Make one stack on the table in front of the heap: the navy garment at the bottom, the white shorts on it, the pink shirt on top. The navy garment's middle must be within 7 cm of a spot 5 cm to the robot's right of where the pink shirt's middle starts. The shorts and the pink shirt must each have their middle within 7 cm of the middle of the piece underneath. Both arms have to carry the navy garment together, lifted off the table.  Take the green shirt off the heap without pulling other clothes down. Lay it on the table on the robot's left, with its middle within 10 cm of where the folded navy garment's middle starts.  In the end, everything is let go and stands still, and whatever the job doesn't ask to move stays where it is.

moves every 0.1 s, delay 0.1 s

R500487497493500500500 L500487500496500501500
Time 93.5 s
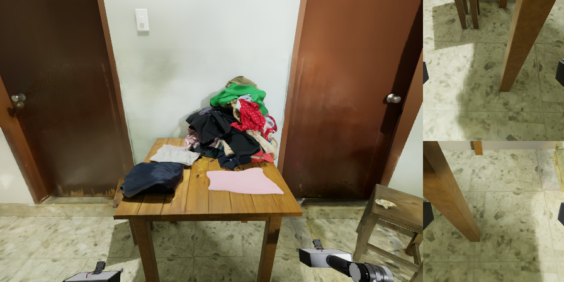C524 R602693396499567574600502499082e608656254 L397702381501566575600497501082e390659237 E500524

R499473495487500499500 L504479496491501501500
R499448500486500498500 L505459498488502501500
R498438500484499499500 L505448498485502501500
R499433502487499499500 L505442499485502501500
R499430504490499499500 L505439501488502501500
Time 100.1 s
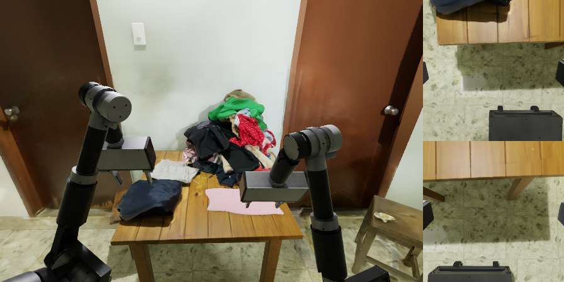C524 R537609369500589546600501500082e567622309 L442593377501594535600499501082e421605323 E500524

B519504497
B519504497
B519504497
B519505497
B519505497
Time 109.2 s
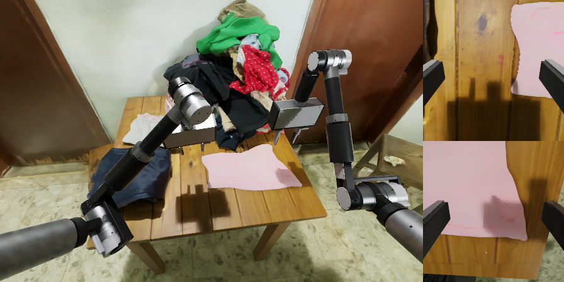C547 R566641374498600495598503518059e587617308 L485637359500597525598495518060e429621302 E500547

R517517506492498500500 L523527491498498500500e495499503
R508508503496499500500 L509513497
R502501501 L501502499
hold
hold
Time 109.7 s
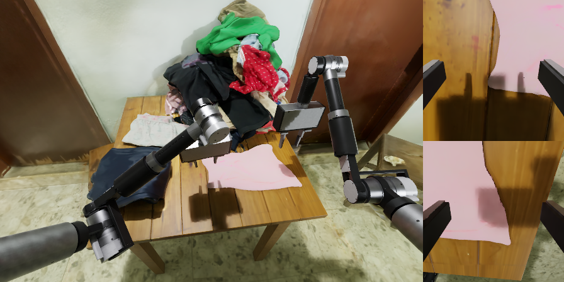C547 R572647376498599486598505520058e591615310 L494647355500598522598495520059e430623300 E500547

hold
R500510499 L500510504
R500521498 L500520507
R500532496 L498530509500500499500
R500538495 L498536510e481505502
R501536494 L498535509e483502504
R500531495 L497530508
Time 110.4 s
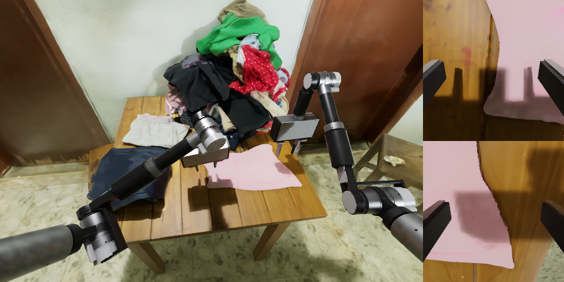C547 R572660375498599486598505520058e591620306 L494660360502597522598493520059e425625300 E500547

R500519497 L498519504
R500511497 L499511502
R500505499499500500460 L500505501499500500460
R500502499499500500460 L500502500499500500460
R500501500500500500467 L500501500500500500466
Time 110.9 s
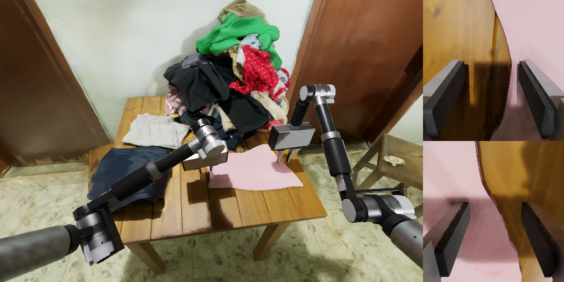C547 R572668374497599485598506520028e591624303 L493667362502597522598494521029e423626300 E500547

R500501500500500500478 L500501500500500500477e495497504
R500501499500500500491 L500501500500500500492e495497504
R500501500500500500491e495500499 L499500500500500501493
R500500500500500500491e494500499 L499500500500500500493
hold
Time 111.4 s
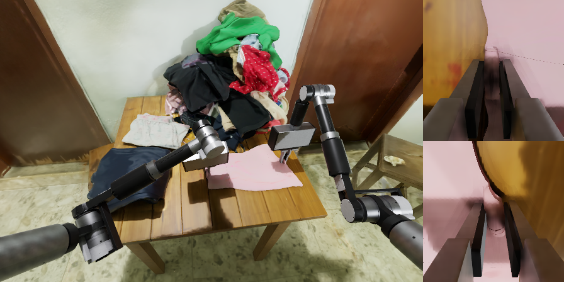C547 R572669374497599485598506521010e590624303 L494668362502598522598493521009e422625301 E500547

hold
hold
hold
R499493498 L502492499
R498486496 L505485497
R495471493499501503491 L509471496501501499493
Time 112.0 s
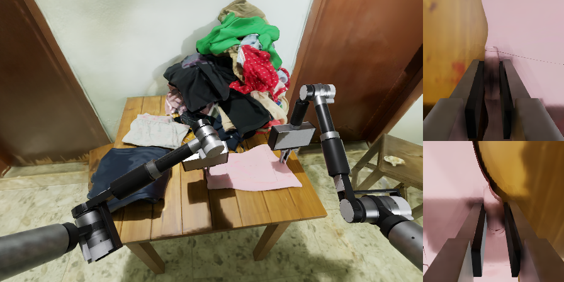C547 R571667373497599485598506521010e589624303 L494667361502598522598494521009e422625301 E500547

R493459490499501505491 L511458495501501498493
R492451489500503506491 L509451498501503497493
R491450487500505507491 L504449501501505498493
R485458480500511508491 L494457509500511499493
R481467474500517509491 L487465516500517499493e477474525
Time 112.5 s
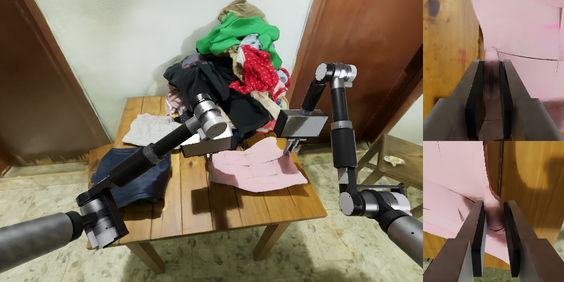C547 R568645366487598484598515513010e587622304 L496644361506597522599491514009e425617306 E500547

R473483465501523509491 L480481522501523499493e463477524
R466494457501528509491 L476491527502528500493
R460499453501529508491 L477496527501529500493
R455501452502530506491 L481498526500530500493
R451501454502530505491 L485499523500529500493
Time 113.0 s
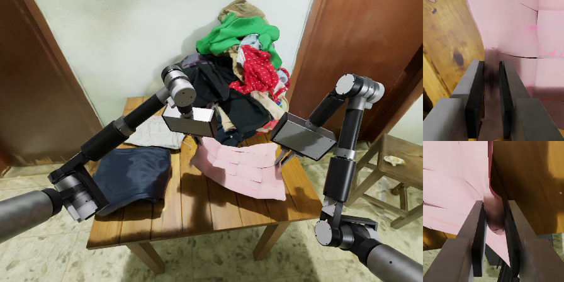C547 R551638345468595498589530466010e570632288 L488637372517597517593490464009e410607316 E500547

R450501456501529504491e462517445 L489499520501528500493
R447500459500528502491e469514446 L493499516501528501493
R446501461500528501491 L496498514500529501493
R443500464500527501491 L500498510500529500493
R441499466500527501491e493508468 L501498507500528500493
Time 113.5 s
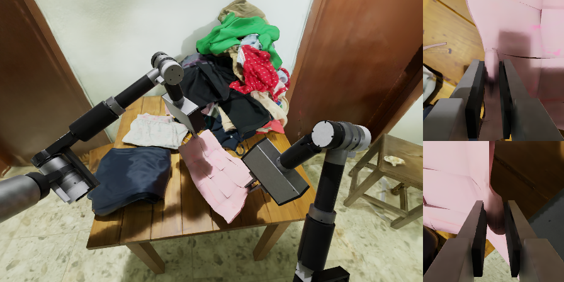C547 R523638324469593518556534424010e550640260 L484637381523597507560491420009e405597321 E500547

R441500471500527500491e504507488 L503499503500527500493
R442502475500526499491 L505500500500527500493
R449511481500521498491 L506509497500523500493
R458519486500518499491e505500511 L506517496501519500493
R472529489499512499491e510505504 L503530498500513500493
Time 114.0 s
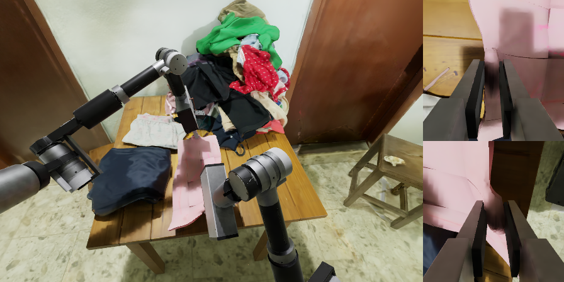C547 R493641310481593530513533406010e548642253 L486639381523597496516492402009e408591323 E500547

R484537492498507499491 L502539500500508500493
R493539491496504499491 L501540503500504500493
R497538491496502500491e518511495 L500538505
R500532492496501500491e521510502 L499531506
R503526493497500499491 L499526507
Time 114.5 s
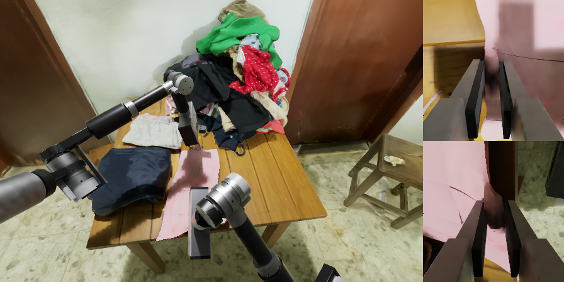C547 R486660305484595527504528404010e554646250 L486658383522597494505492400009e411595322 E500547

R502517494 L500518505
R501511495498501500491 L501511503
R500505498e507501509 L500505502
Re506500511
hold
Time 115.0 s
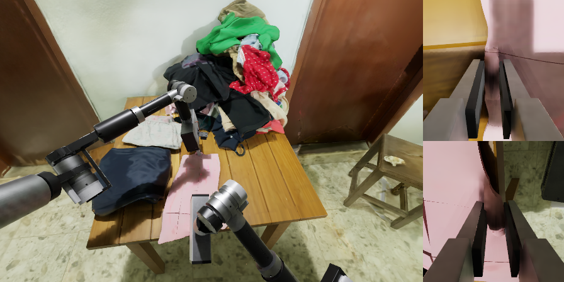C547 R486666304484595525504526404010e559648251 L487666383522597492505490401009e414597321 E500547

hold
hold
R501500500500501500521 L500500502500501500523
R501500500500501500521 L500500501500501500523
R500499500500500500507 L500499501500500500507
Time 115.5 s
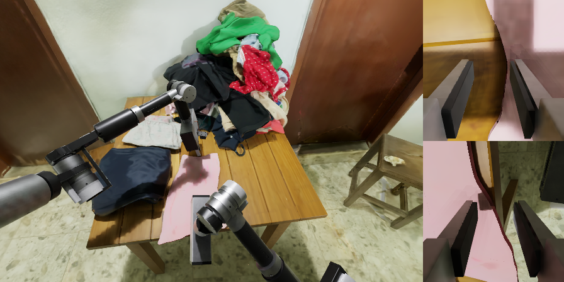C547 R487667303485596525503525403026e560649252 L486666384521597492504491400027e414596321 E500547

hold
hold
hold
R501490499 L499490500
R502481497 L497481501
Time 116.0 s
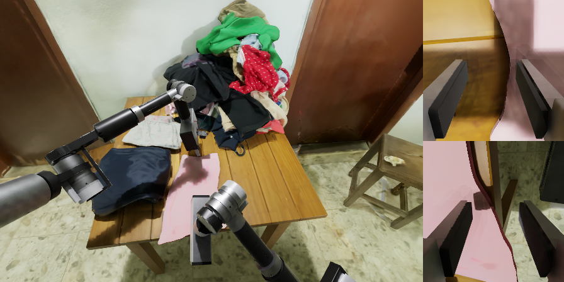C547 R487666303485596524503525403030e560648252 L486666385521597493504492400031e413596321 E500547

R500473499501498500500 L491469501500498500500
R499467502502496500500e495489528 L485460500499496499500
R497473509503492500506e501489535 L475459499498492498506
R496479516505489500506 L466460497496488498506
R493487522506486499509 L455468494495485498509
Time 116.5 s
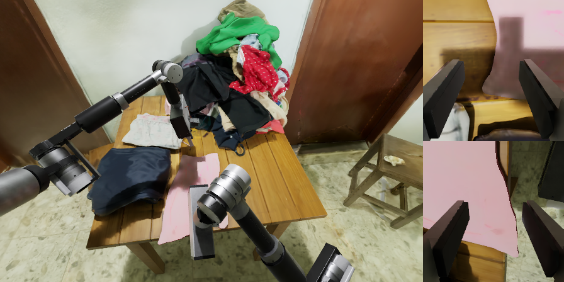C547 R486653304483595525513528405035e558644263 L478647384524597492513488402035e404594322 E500547

R490492526506483499507 L449475493494482497507
R491493528506482499509e516488536 L444484492494480497509e459522486
R490493530507481499508e519487539 L439492491493479497508e460525482
R491494533508480499506 L439498489492478496507
R490494532508480499500 L438500489492477497505
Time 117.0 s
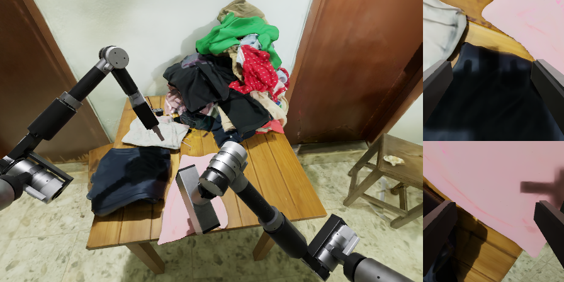C547 R481649318474592529544538419052e563638279 L449637379533594490546475415052e382601317 E500547

R490493531507480498500 L438502489492478497500
R490493532507480499500e514483530 L438501490493478497500
R490493532507481499500e516483528 L438501490493478497500
R491494533508480498500 L437501489492478497500
R490493531508480499500 L437504489492478497500
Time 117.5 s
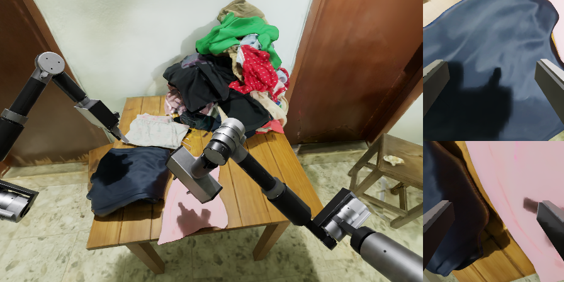C547 R474646335464588529572547448054e570631293 L416637373542590493574461446055e360609304 E500547

R491493530507481499500 L440507490493478497500e474512472
R490493530507481499500 L439512489492478497500e477513471
R490493530507481499500 L441517489492479497500
R493495523505486499500 L455516492494484498500
R496496517503491499500e494495502 L468514494496489498500
